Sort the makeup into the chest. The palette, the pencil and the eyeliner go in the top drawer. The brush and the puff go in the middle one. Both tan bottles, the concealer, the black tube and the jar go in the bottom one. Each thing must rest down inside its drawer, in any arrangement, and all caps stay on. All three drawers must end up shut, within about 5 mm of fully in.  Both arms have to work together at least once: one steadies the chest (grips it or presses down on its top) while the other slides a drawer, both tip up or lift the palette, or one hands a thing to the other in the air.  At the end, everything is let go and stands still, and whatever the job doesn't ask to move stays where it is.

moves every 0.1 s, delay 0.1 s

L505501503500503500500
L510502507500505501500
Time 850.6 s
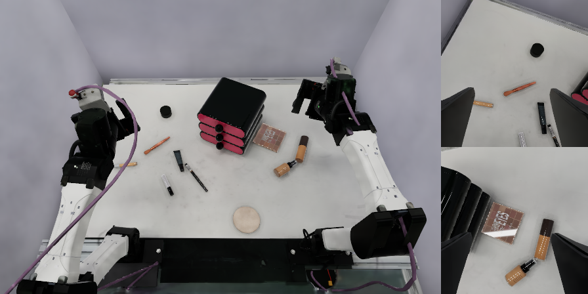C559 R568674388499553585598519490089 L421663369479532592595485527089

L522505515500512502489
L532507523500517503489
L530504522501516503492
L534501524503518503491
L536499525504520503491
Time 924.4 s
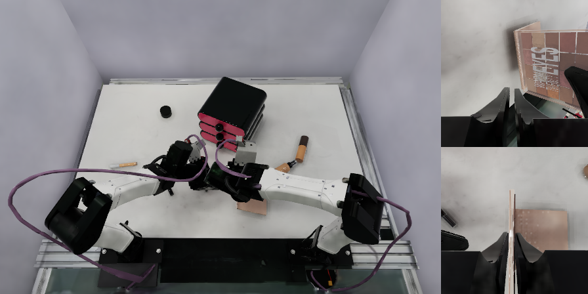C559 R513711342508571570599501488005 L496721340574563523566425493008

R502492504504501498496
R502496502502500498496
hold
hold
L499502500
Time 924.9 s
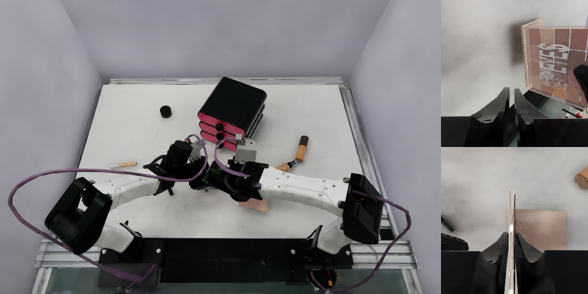C559 R514708343510568572599498487005 L496721341575562524565425492008

L499502499
L499502499
L499502499
L499502499
L499493504502500503500
L499485510506500505500
L498479521512500510500
L497476530519500513500
L495478534523500517511
L492483534524500519511
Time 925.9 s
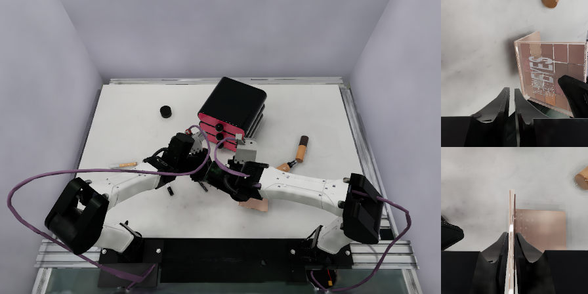C559 R514708343510568572599498487005 L497715348571563531569430484010

L491485535524500521514
L492487534524500521507
L493488534523500522512
L492490535523500522508
R500493499500498500496 L492489536523500522512
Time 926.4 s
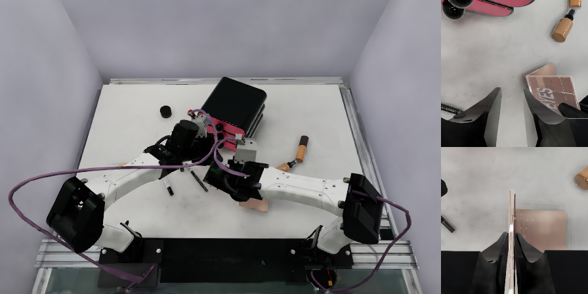C559 R514708343510568572599498488005 L496707361560563550580451466029

R501485498501496500496 L492487537524500522507
R505479496502489500496 L493485537525500522511
R510476493503484499496 L494482538526500521507
R514475490503480500496 L498484541525499519510
R514481489503479499496 L502485541522499515506
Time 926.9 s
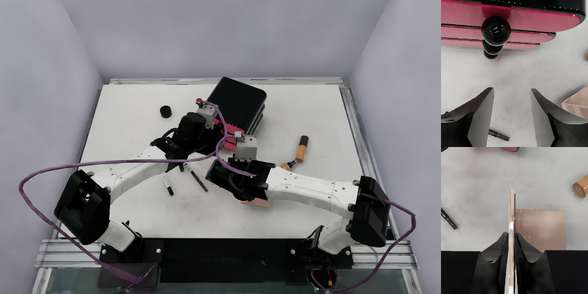C559 R515702343504566575600498496005 L493703374546559566588481456045

R510492490501482497496 L504487535518499511500
R506499492500485497496 L507492528513499507500
R503502494499487497496 L508494523509499504500
R503503494499489498496 L510495521507499502500
R503502494499491500496 L509496518505499501500
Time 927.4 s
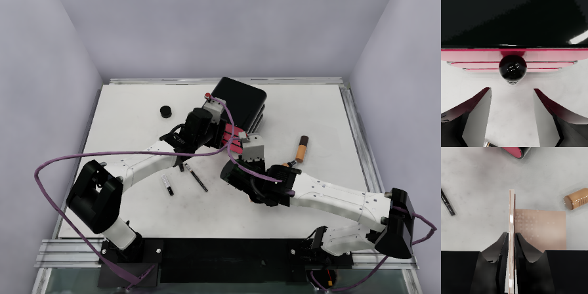C559 R518696340491564577599496515005 L494703384540555574589498453050

R502501495500492501496 L508496515505499500500
R502502495499493501496 L508494513504499499500
R502502496499494501496 L509494513504499499500
R501503496499494501496 L509495513504499499500
R502504497499495501496 L508495512504499499500
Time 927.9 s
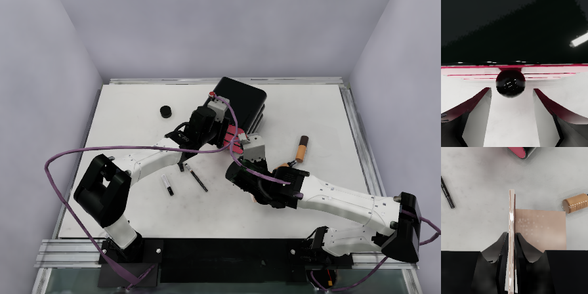C559 R519694339486563576597494523005 L496705387540554574588499453050

R502504497499497502496 L506495510503499500500
R501505498499498502496 L505493508503499500500
R500505498 L504491507503499499500
R500506498 L503492505503499500500
R500506498 L502493505503499500500
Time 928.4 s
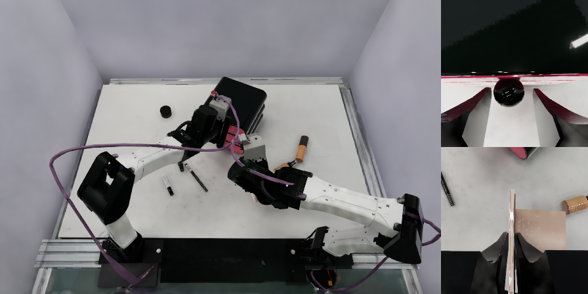C559 R519694339484563576596493526005 L498706388540553574588499453050

R500505499 L502493505503499500500
R499502500 L502494505
L502495504
L502498502
hold
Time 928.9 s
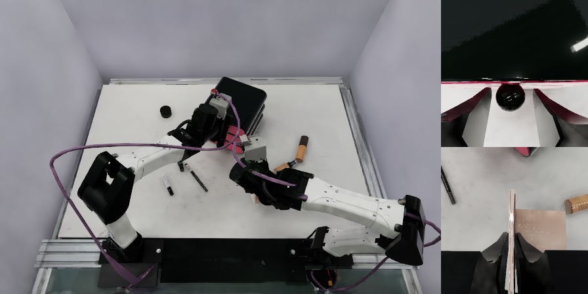C559 R519695338482564575596495526005 L498704390540552576589500454050

hold
hold
hold
hold
L500500500500500500460
L500500500500500500460
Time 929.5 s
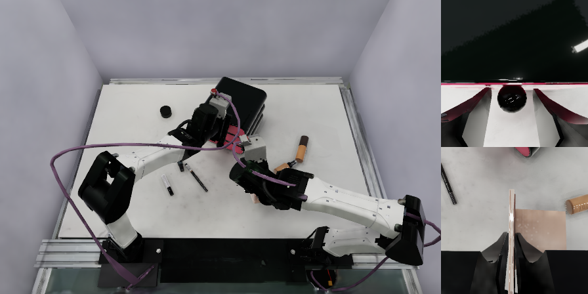C559 R519695338482564575596496526005 L498704390539551576589501454044

L500500500500500500461
L500500500500500500473
L500500500500500500473
L500500500500500500473
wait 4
L496501493
L493501485
L486501472
L479501460
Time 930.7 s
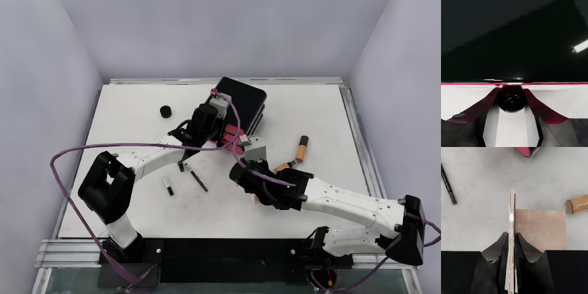C559 R519695338482564575596496526005 L497704390539551577589500454028

L476502454
L475501453
L475501453
L475501453
L480501463
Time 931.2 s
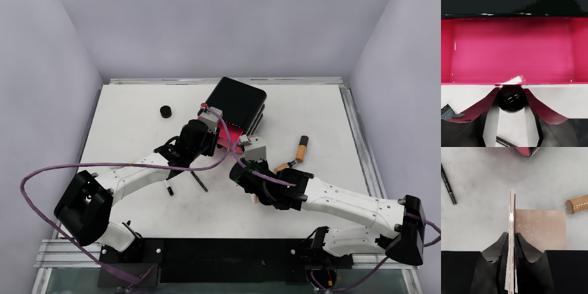C559 R519695338482564575596496526005 L490704375539551577589500454028

L483501468
L485501473
L485502473
L486501474
L488501478
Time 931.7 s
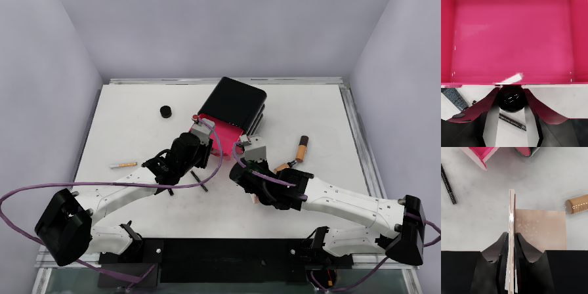C559 R519695338482564575596496526005 L485703365539551576589500454028

L490502482
L490502484
L491502485
L490502484
L491502484
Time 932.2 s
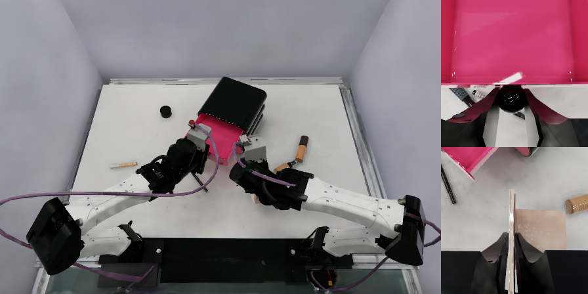C559 R519695338482564575596496526005 L483703361539551576589500454028

L492502487
L493502490
L495503493
L495503493
L495503493
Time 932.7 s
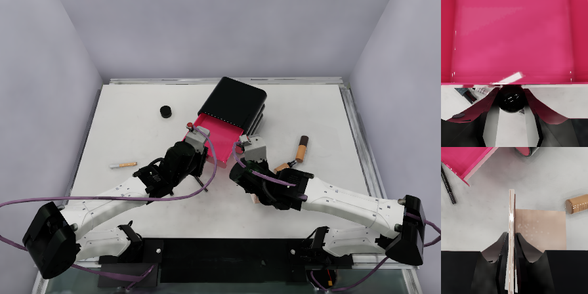C559 R519695338482564575596496526005 L482703359539551576589500454028

L495503494
L496502495
L497502497
L498501499
hold
